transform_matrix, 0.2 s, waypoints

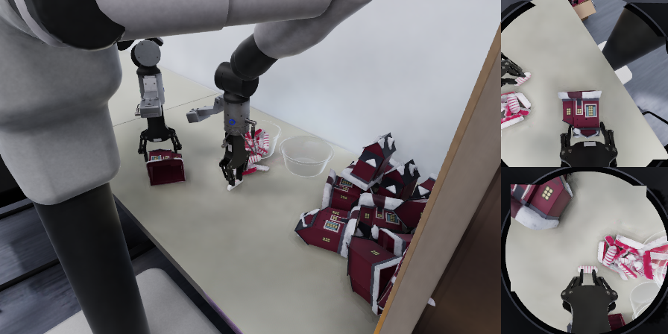R 332 -70 24, 0 0 -100, 99 11 0, 21. L 246 137 34, -11 -17 -98, -86 51 0, 70. Camera -115 -579 522, 58 59 -56, 72 -69 2
right matrix: -0.110 0.994 -0.002 0.332 0.994 0.110 -0.002 -0.070 -0.002 -0.002 -1.000 0.024; gripper: 0.021
left matrix: -0.501 -0.859 -0.105 0.246 -0.842 0.512 -0.172 0.137 0.202 0.002 -0.979 0.034; gripper: 0.070

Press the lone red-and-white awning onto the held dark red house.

right matrix: -0.112 0.994 -0.001 0.333 0.994 0.112 -0.004 -0.071 -0.004 -0.002 -1.000 0.024; gripper: 0.020
left matrix: -0.496 -0.857 -0.140 0.245 -0.827 0.515 -0.226 0.136 0.266 0.004 -0.964 0.033
